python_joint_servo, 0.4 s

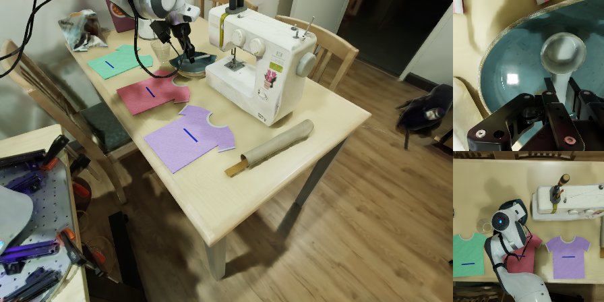R joints 38 62 -7 -64 -1 135 38, 682 437 53, 20 1 -98, 1 100 1, 18. Camera 351 -428 552, 32 53 -78, 86 -50 1
arm.servo_j([0.670, 1.082, -0.117, -1.108, -0.013, 2.362, 0.662])
arm.gripper.move(0.018)

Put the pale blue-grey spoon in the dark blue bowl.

arm.servo_j([0.668, 1.146, -0.121, -1.030, -0.018, 2.338, 0.661])
arm.gripper.move(0.000)
